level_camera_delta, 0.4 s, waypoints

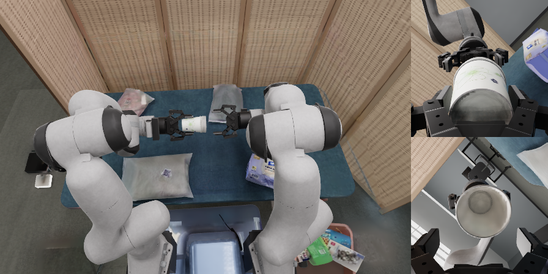R 30 875 630, -100 2 -7, 6 68 -73, 85. L -72 891 629, 100 3 5, 1 72 -69, 62. Camera 1121, -1 84 54, 100 1 0

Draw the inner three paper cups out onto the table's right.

R501502504502500503500 L506486499502499496499
